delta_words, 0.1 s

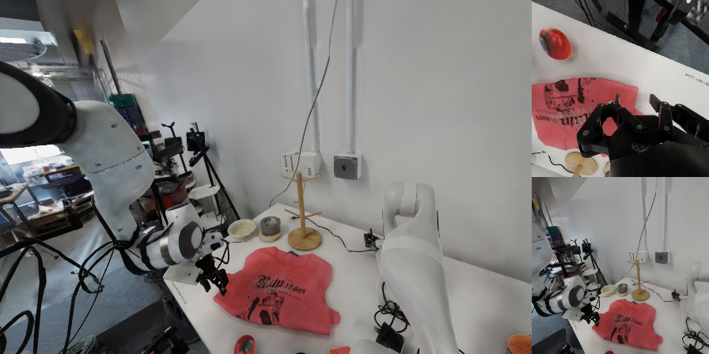R -264 582 483, 12 99 -5, -91 12 39, 68. Camera 632, -5 35 94, 99 15 0

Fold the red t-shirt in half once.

R right 1 down 7 away 3 tipaway 0 open 1
